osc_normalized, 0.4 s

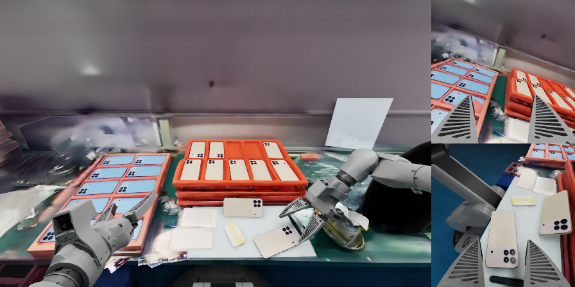R 253 -253 67, -23 63 -74, 94 34 0, 94. L 218 264 260, 93 1 -36, 12 -95 30, 119. Base. Camera -118 26 676, 84 0 -54, 0 -100 0

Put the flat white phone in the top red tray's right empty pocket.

[-0.031, 0.141, -0.074, 0.003, -0.011, 0.006, -0.55, 0.000, 0.000, 0.000, 0.000, 0.000, 0.000, -0.98, 0.000, 0.000, 0.000]
